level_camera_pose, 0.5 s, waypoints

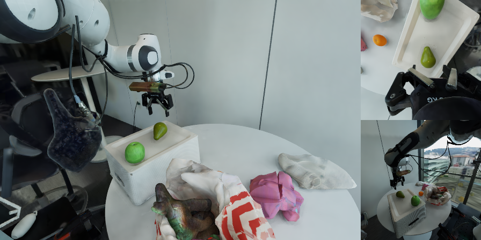R -128 334 765, 0 100 -2, -91 1 41, 88. Camera 596, -3 43 90, 100 8 0
R468583441500600498409501541088

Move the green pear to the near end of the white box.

R468604442500600500405500530088
